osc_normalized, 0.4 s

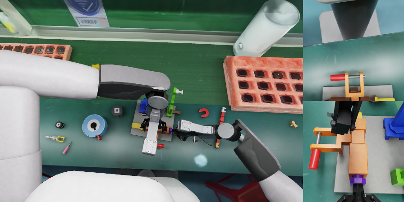R 264 -135 63, 10 71 -70, 99 -13 0, 0. L 251 -37 154, -26 3 -97, 13 99 -1, 69. Camera 142 -32 841, 33 1 -94, 4 -100 0

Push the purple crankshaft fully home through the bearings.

[0.001, 0.028, 0.001, 0.000, 0.000, 0.000, 1.00, 0.000, 0.000, 0.000, 0.000, 0.000, 0.000, -0.96]
